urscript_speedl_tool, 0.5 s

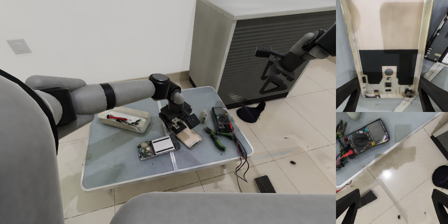R 349 367 493, -35 92 16, 40 -1 92, 89. L 28 530 445, 0 100 0, -77 0 -63, 71. Base. Camera 543, 0 72 69, 100 0 0

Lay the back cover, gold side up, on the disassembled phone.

speedl(in_tool([0.043, -0.051, -0.021, 0.29, 0.32, 0.12]), a=5) # right
rq_move(3) # right
speedl(in_tool([0.028, -0.003, -0.108, 0.15, 0.00, 0.18]), a=5) # left
rq_move(72) # left
set_base([0.000, 0.000, -0.002])
